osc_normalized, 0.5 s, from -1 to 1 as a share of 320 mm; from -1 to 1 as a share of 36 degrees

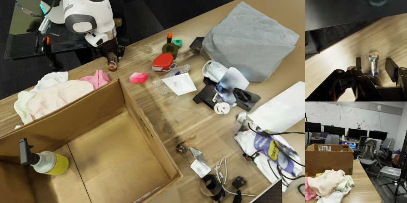R 269 232 12, 1 0 -100, 15 99 0, 40. Camera 931 320 797, -45 8 -89, 17 99 0

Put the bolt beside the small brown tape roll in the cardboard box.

[-0.001, -0.002, 0.011, 0.002, -0.004, -0.001, 1.00]
